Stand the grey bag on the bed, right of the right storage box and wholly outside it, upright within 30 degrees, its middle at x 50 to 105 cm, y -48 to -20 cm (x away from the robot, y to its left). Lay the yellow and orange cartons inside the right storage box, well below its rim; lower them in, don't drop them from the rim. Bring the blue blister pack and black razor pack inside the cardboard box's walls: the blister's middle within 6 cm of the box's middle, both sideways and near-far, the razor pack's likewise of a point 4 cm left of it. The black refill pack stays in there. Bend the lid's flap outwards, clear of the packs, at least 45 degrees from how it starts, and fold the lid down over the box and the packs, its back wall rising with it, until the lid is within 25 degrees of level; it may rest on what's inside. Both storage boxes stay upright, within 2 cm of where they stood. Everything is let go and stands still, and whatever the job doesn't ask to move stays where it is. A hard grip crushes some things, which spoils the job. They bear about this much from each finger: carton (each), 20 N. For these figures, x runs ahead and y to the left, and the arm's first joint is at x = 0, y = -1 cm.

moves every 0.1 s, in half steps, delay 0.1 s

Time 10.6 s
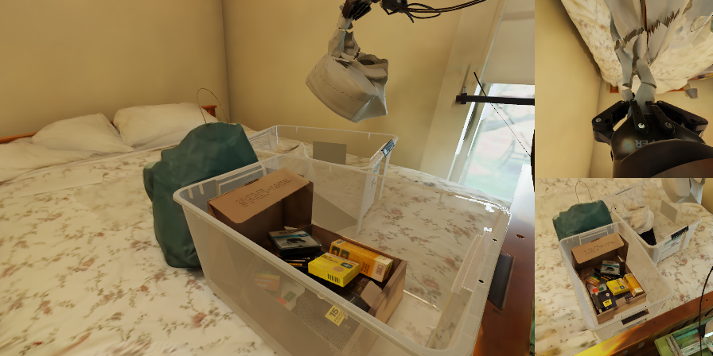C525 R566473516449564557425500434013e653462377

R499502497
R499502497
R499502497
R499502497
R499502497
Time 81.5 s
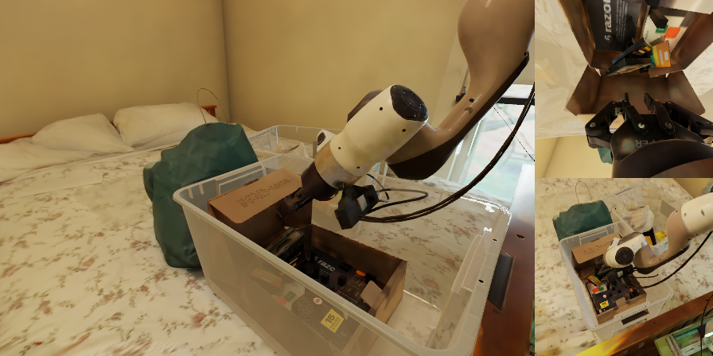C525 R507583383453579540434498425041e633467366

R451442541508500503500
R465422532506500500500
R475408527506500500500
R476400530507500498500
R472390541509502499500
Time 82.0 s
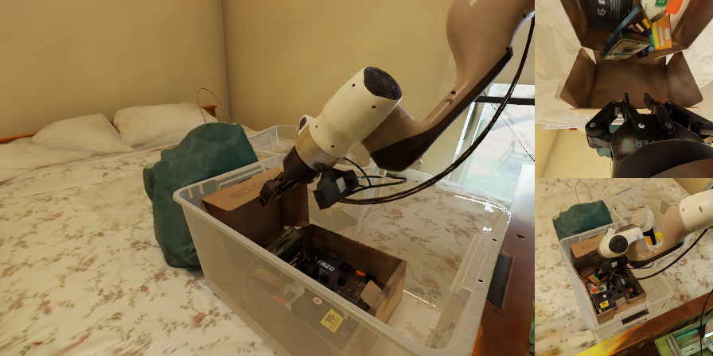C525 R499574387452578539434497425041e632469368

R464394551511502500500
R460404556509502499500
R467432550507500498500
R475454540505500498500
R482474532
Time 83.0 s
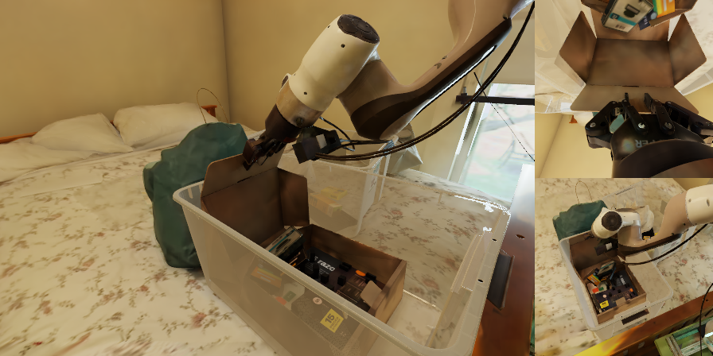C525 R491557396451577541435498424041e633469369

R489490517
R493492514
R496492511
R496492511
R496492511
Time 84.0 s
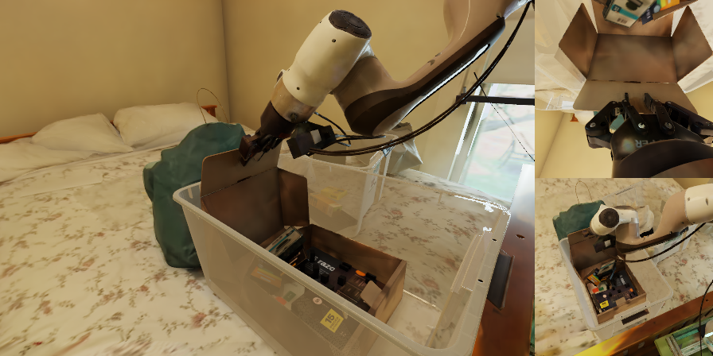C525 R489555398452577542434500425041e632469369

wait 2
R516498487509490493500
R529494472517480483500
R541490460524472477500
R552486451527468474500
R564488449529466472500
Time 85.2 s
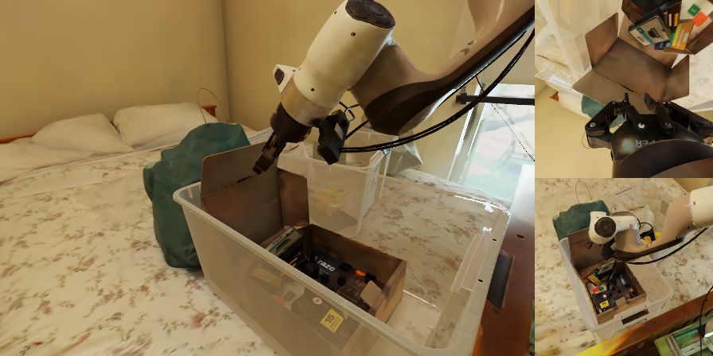C525 R498555387458578546469535412041e636465364

R565534473532464471500
R561538478534464472500
R557542478534464472506
R556544480534464472506
R554544480534464472505
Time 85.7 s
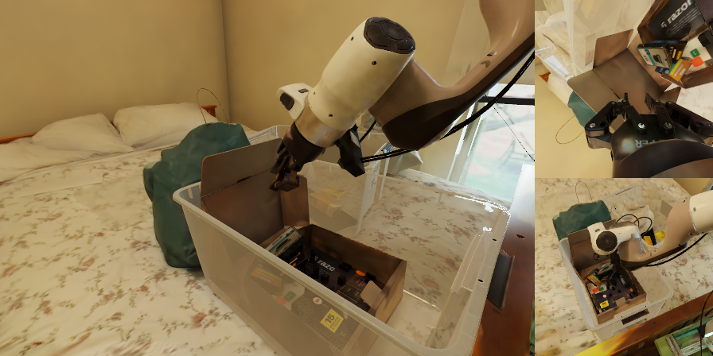C525 R504563383462578550495552415045e637464362

R553544479533462474500
R550546480533462474500
R550546480533462474500
R548548479531462473500
R546550479531462473500
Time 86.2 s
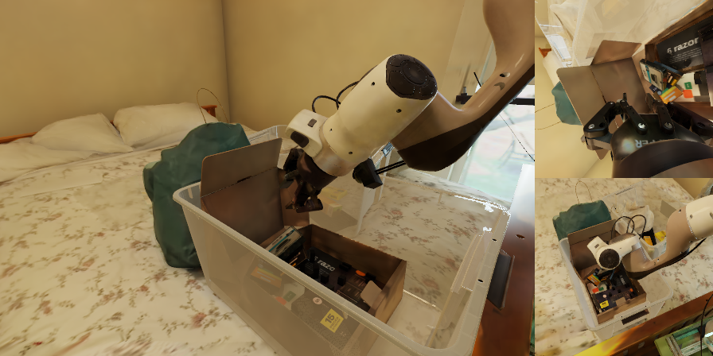C525 R511572380463575555524565428048e636464361

R541548481529464474505
R539546482528466476505
R536544483525468479505
R534542483525470479500
R534544483525470479500
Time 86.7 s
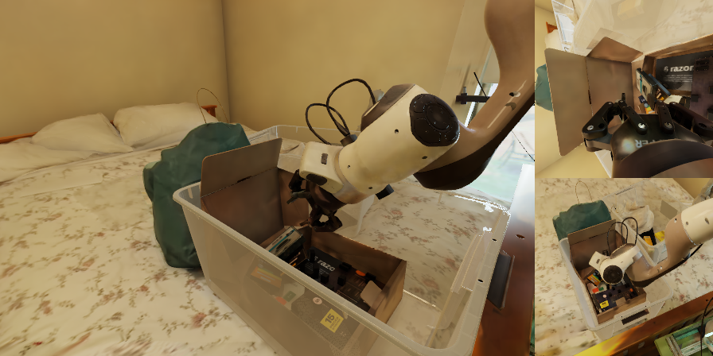C525 R518581376463571560551569448054e635465360

R534544483525470479500
R532540484521472482500
R528534487518476485500
R524526492515480488500
R519520494512484492500
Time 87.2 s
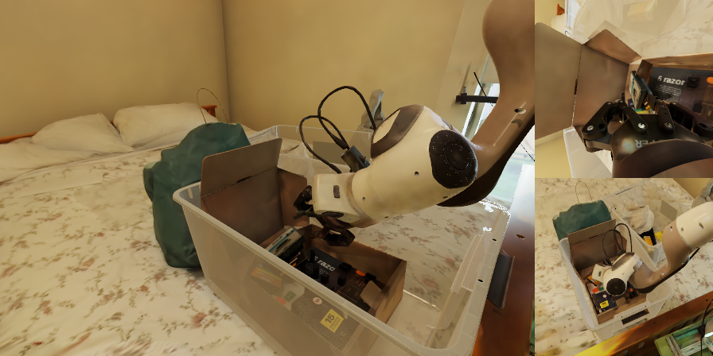C525 R522587374463569562566567465054e633466360

R517512495508490496500
R512508496504492500500
R511504498504494501500
R511504498
R511504498
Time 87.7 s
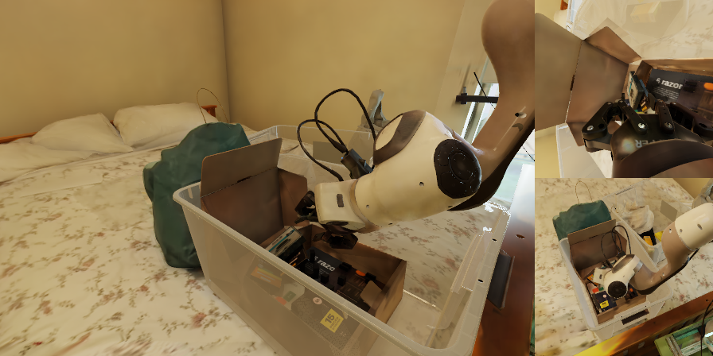C525 R522588374463568563568566469054e632467360

R511504498
R510502495
R508500496
R504496495
R503494497
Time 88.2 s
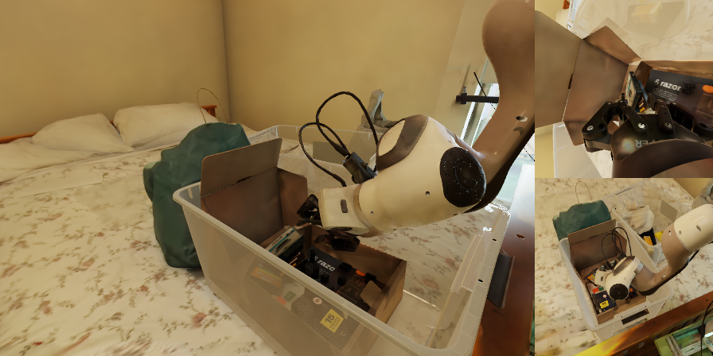C525 R523590373462567563569566471054e632467359

R501492498
R500494500
hold
hold
hold
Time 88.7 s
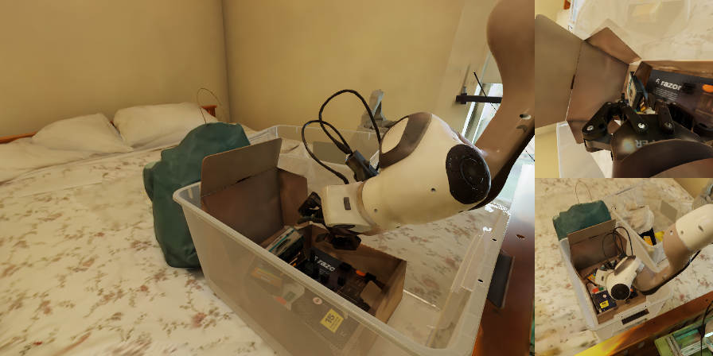C525 R524588373461567563568567471054e633466359

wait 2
R493518512
R489532524496500500500
R484540531
R483546530
R478544526
R473538520
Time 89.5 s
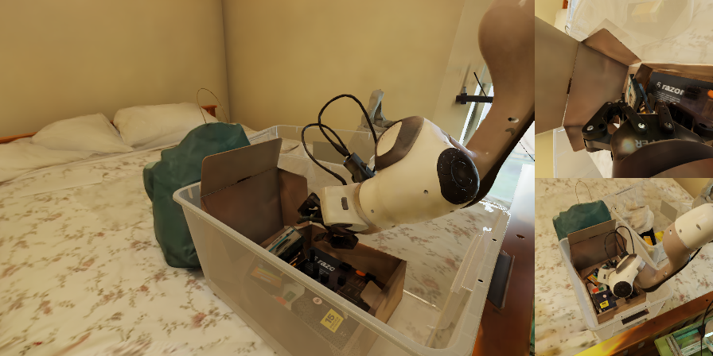C525 R524592378460567562568567471054e632467360

R472530513
R471526510
R471526510
R471526510
R470528512
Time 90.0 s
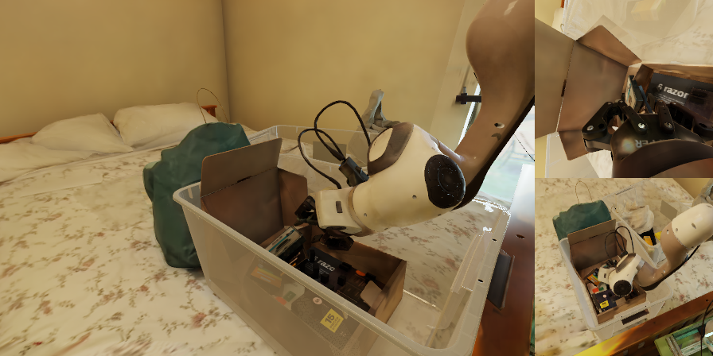C525 R522595380460567562568567471054e630469362

R472528513
R473524509
R476520506
R478516502
R480514501
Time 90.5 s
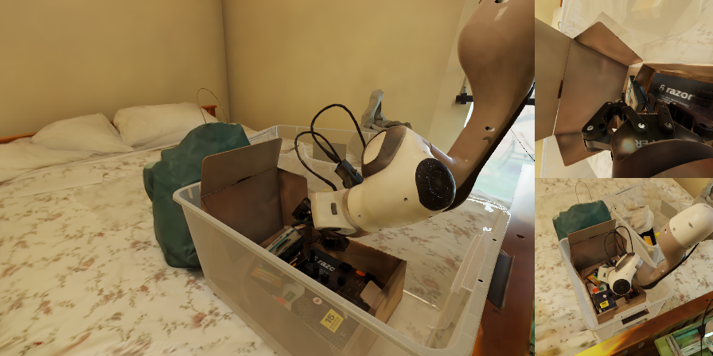C525 R521596382461568562568567470054e628470363

R480514501
R484514503
R489512500
R494508500
R497502497
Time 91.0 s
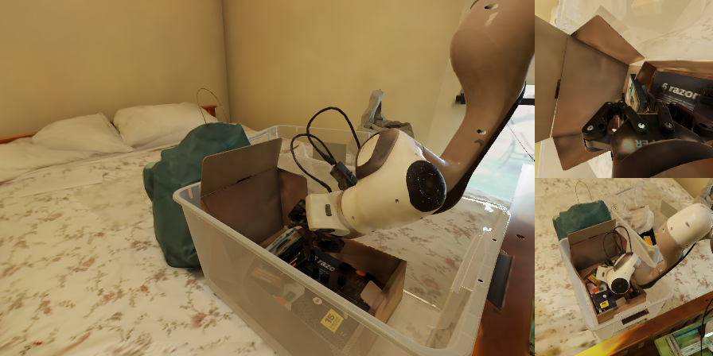C525 R519599382461568562568567469054e626472364

R500496496
R501494496
R503494499
R504496501
R505496504
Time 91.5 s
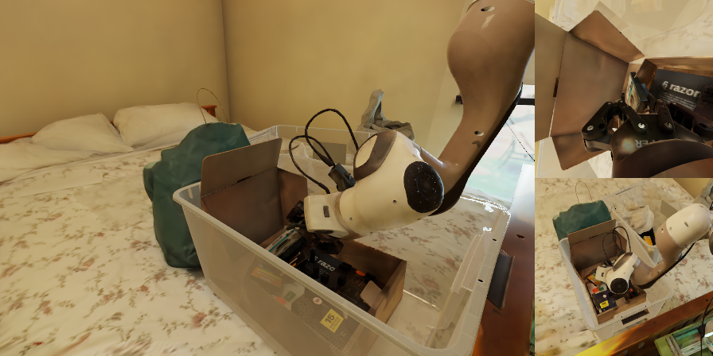C525 R518599382460569561568567469054e626472365

R505496504
R504496501
R504496501
R504496500
R504496501
R504496501
R504496501
R504496501
R504496501
R504496500
R504498500
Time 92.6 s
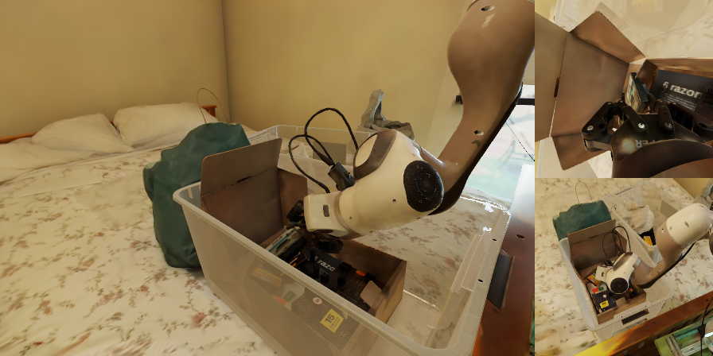C525 R518598382460568561568567470054e626472365

R506500500
R504500500
hold
hold
hold
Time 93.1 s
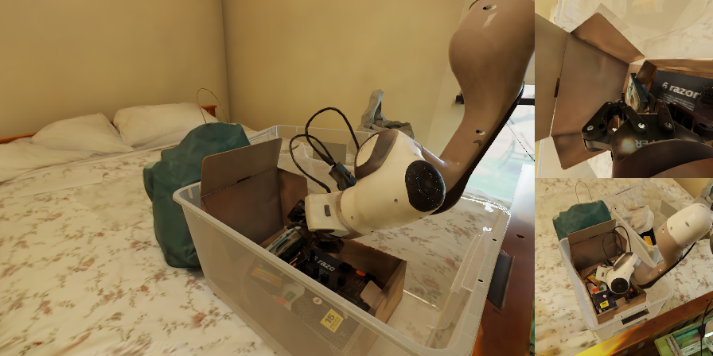C525 R519598382460568561568567470054e626472365

R502498501500502500460
R502496501500502500460
R502490501500502500460
R500486500500502500460
R503470497500502500470
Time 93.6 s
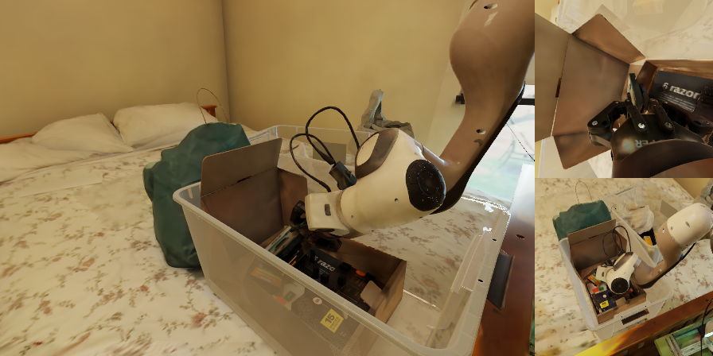C525 R519597382460568562568567470022e627471364

R506456496498502499479
R510444489497506503482
R514436486493510508482
R518434479488518515482
R524434475484526520490
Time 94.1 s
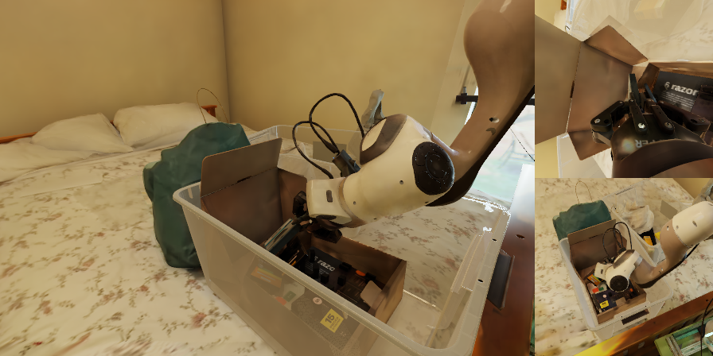C525 R519588380461568562564569466018e632467361

R527436472480532525490
R527438472477534528490
R527438472478534530490
R527436472478536530490
R520456480483526522490
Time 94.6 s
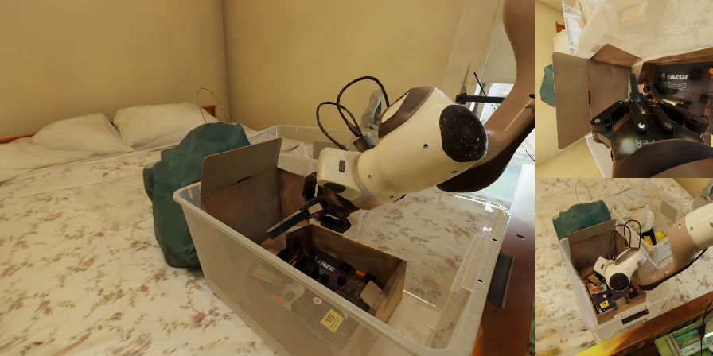C525 R523577375462568562545573448018e640462356

R513472488489516513490
R507490494493508508490
R503500497494504504490
R499504497492504504490
R497502497493502502490
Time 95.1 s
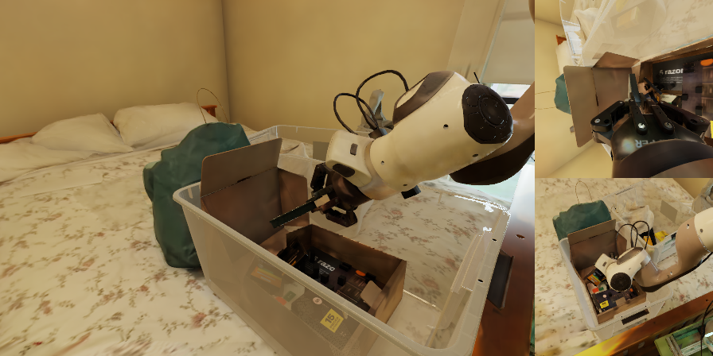C525 R525573374463568563538573443018e644460354

R495502496495502502490
R495500496
R492498497
R494498498
R496498499
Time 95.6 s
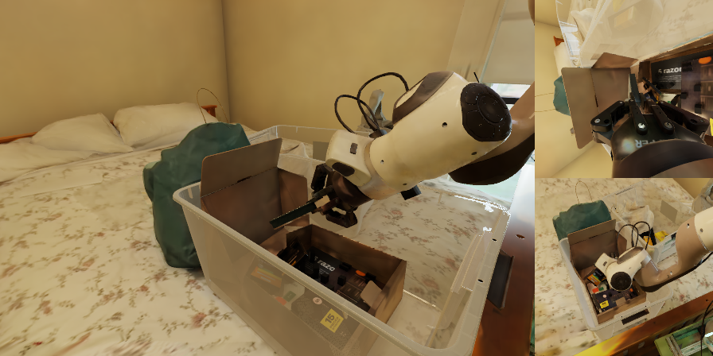C525 R525573374463569562536572441018e644460354

R496498499
hold
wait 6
R520506486498506499490
R539508470497512497490
R556510459497516497490
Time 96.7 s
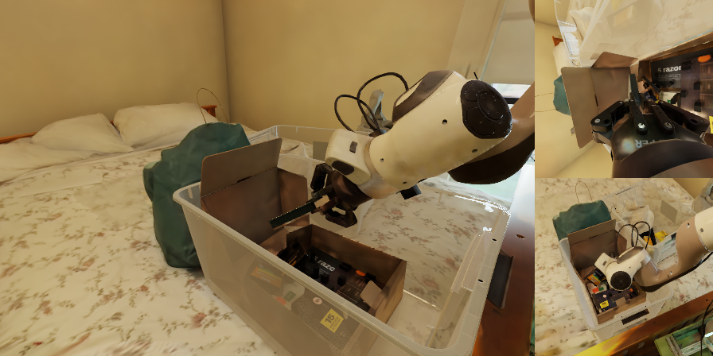C525 R525574372463571560535571439018e644460353

R564508460499516497490
R564504466501516498490
R551500483503512499490
R545498489504512500490
R541498494504510500490
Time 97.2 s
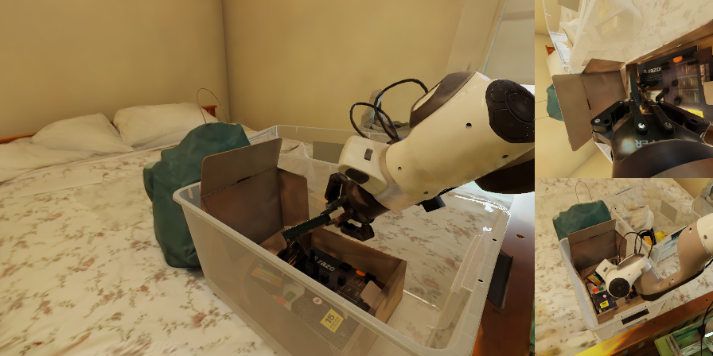C525 R532576365469573560532568434018e646459351

R540498491505510498490
R538498490505508498490
R536496490504508500490
R535496492504508500490
R534496494504508500490
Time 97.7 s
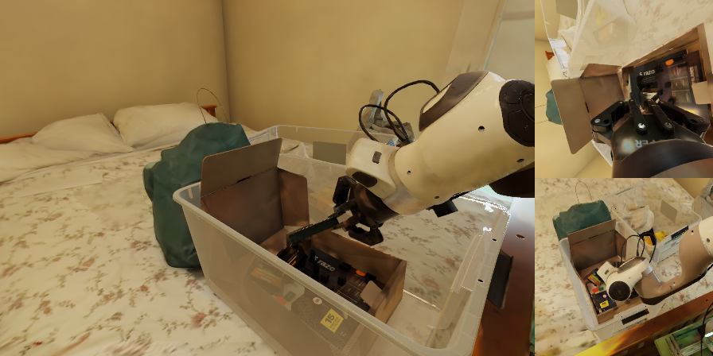C525 R536576362472574561530567432018e647458350

R532496495504508500490
R526496499506506500490
R523496502506504500490
R520496503506504500490
R519494505506504500490
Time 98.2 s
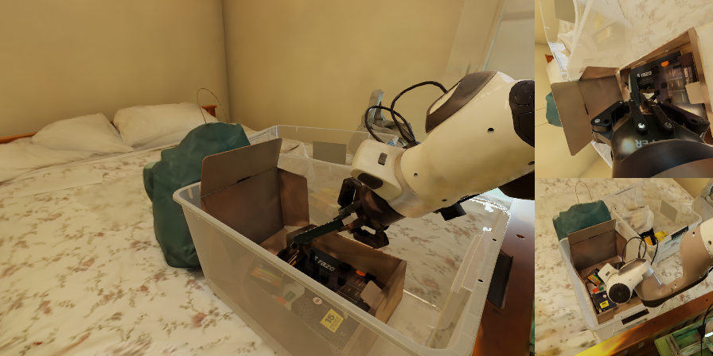C525 R537577361473575561529567431018e648458349

R518494504506504500490
R516494502
R510496502
R506496502
R501498503
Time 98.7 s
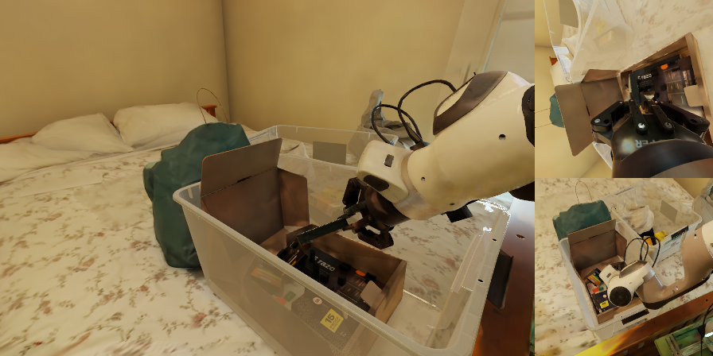C525 R540576361474573563528569433018e649458348

hold
R499502504
R497504501
hold
R499504497
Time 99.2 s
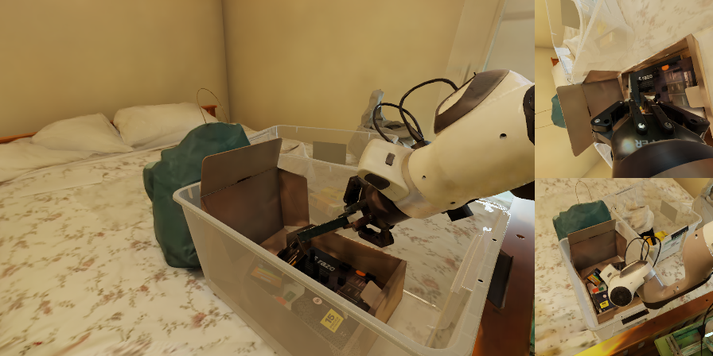C525 R540575362474573564527569433018e650458348

R497504497
R499504497
R498504499
hold
hold
R498504499
R498504499
R499502497
R497502497
R497502497
R496502499
R496502499
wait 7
R497504501
R496512500
R497514501
R496516500
R493518502
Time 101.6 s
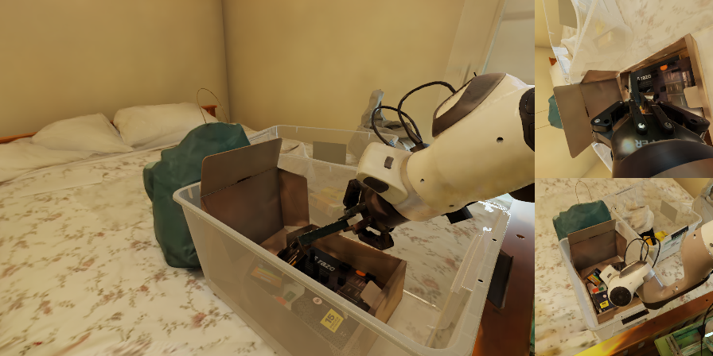C525 R540577361475574563528568432018e648458348

R493514502
R493516502
R494516504
R494512504
R496512505
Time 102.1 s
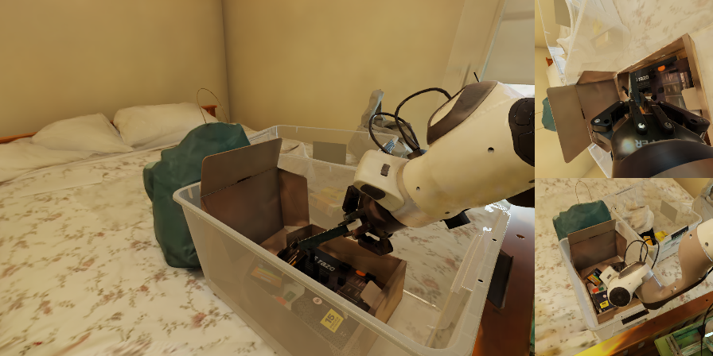C525 R540580361476574562529567431018e646459349

R499514504
R499514502
R502518501
R504522500
R506520500
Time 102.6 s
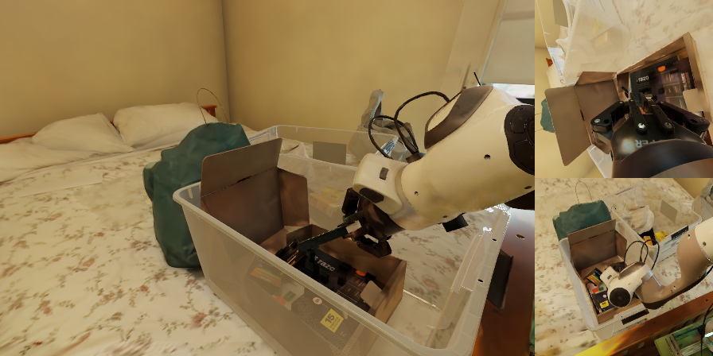C525 R541582362476574563528567431018e645459350

R508522501
R508520501
R508518501
R506512500
R504508500
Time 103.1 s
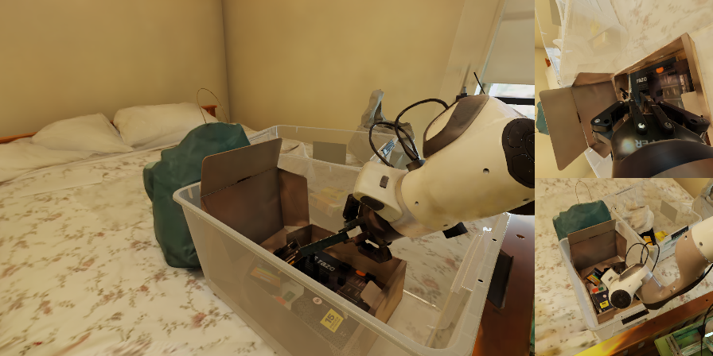C525 R542585362476574563528567431018e644460351

R504504501
R504502501502496505490
R504500501502496505490
R504500501502496505490
hold
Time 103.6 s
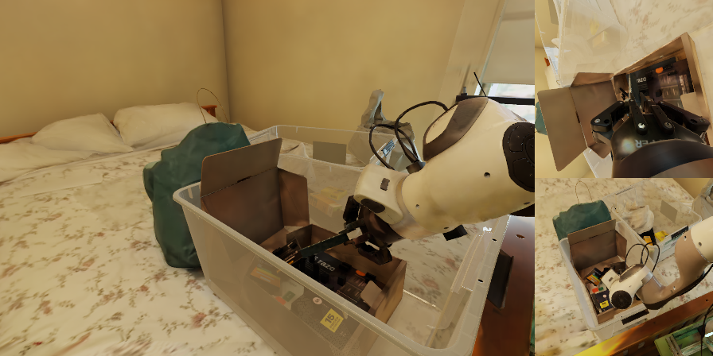C525 R542586362475574562529567432018e644460351

R504496501
R502494501
R502492501
R502492501
R501492503
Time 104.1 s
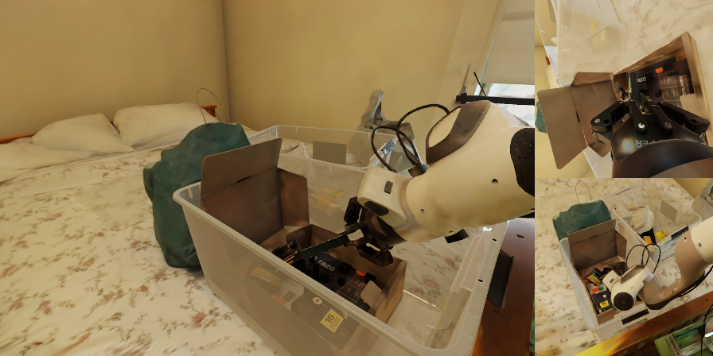C525 R542586362474574562528568432018e644460351

R501494503
R503498503
hold
hold
hold
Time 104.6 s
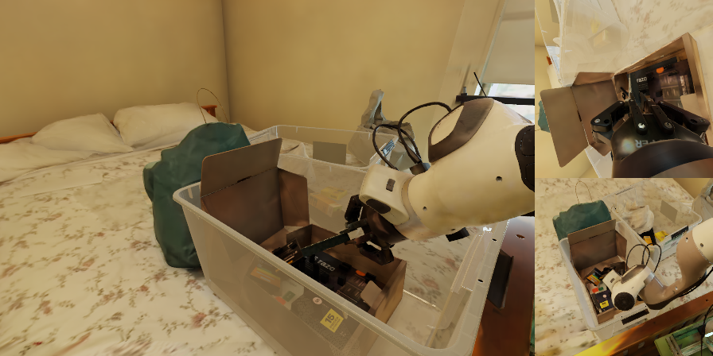C525 R542585362473573563528568433018e645459350

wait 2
R500504500
R502508501
R504512501
R504516500
R503514499500500500523
R501512498500500500523
R499510497500500500523
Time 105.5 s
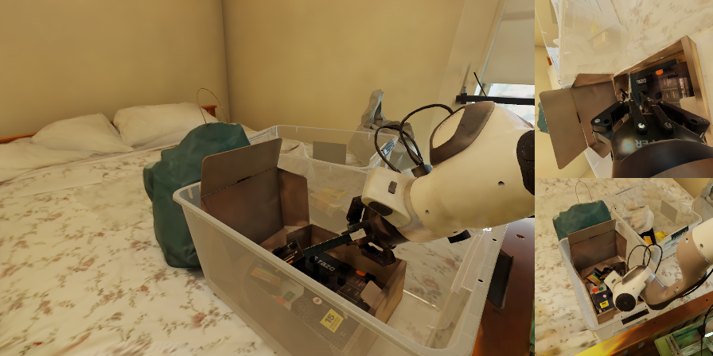C525 R543587362473573563528569433027e645459350

R496508499498500499513
R496508499
R496508499
R497508497
R497508497
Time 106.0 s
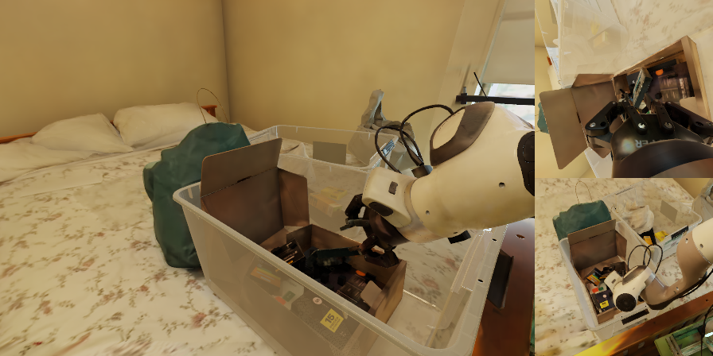C525 R543587363473573563528569433041e644459350

R497508497
R496506499
R496504499
R496500500
R497510490494498498500
R501522479489494496500
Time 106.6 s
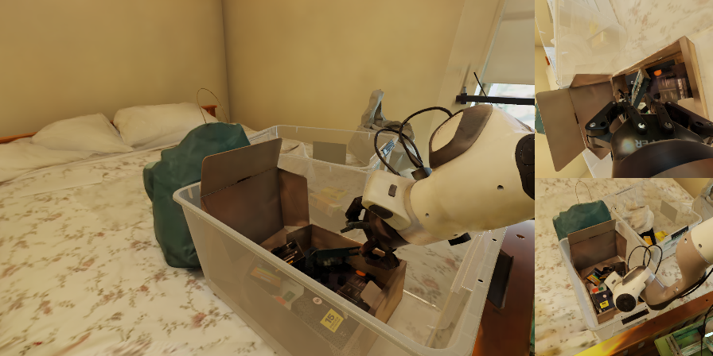C525 R543588362473574562529568432041e644460351

R506532472486492493500
R512534473485492490500
R513528481487492489500
R516524485487494489500
R520522486487496489500
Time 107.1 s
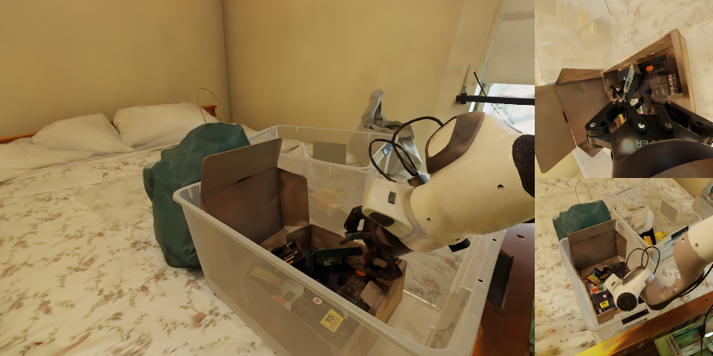C525 R543593357472578555533562429041e642461352

R522518487487496489500
R521516489489496490500
R521514489489496490500
R523514489487496489500
R524514487485494488500
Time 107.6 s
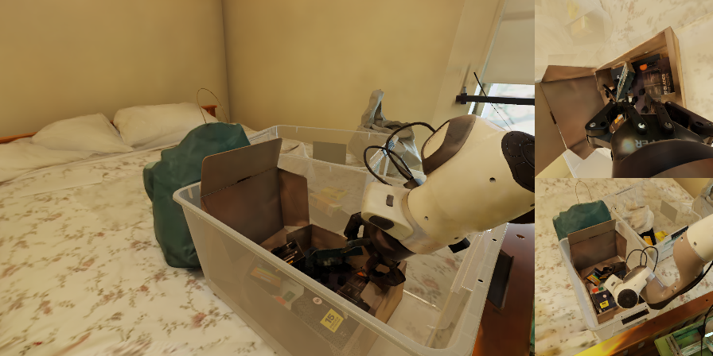C525 R543596354473583549538556426041e641461353

R522512491489496490500
R520506497493498491500
R518502498496500494500
R515502499498500495500
R515500499
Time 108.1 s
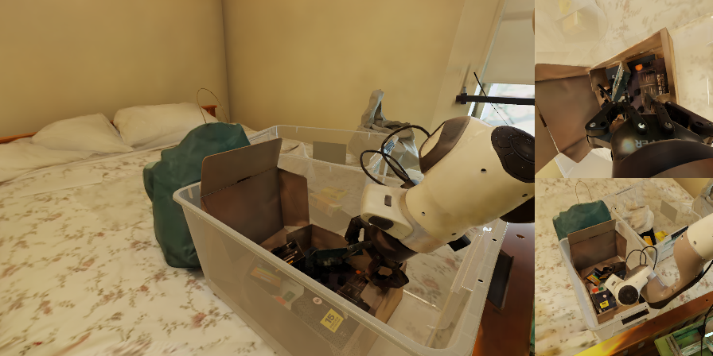C525 R544597353474585545540552424041e641461353

R515500499
R515500501
R510498502
R508494501
R504492500
